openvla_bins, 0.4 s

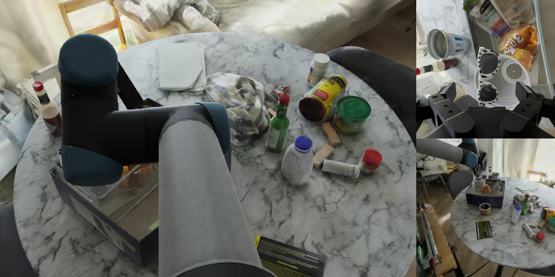R -236 -15 777, -27 31 91, 54 83 -12, 85. Camera 806, 0 -65 -76

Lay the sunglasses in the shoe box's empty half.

128 128 128 128 128 128 255
